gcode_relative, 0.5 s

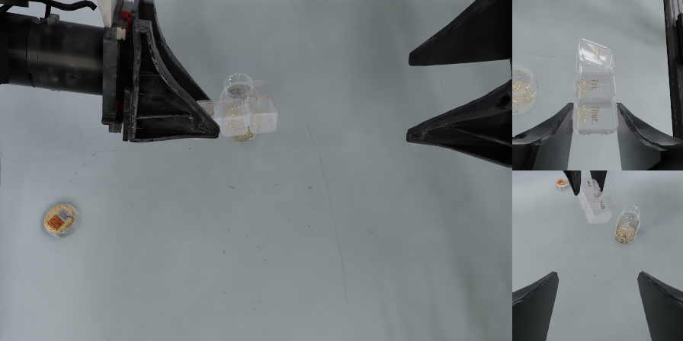R 303 -156 198, 25 94 -23, 97 -25 1, 76. L 336 30 144, 0 -95 -30, -90 -13 41, 38. Camera 96 -14 459, 48 0 -88, -6 -100 -3

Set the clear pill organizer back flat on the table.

T1 G91 G1 X9.0 Y44.3 Z-35.2 A-0.2 B0.2 C11.0 S76.6
T2 G91 G1 X-11.5 Y-2.5 Z-3.5 A-0.6 B-13.5 C-5.1 S0.0
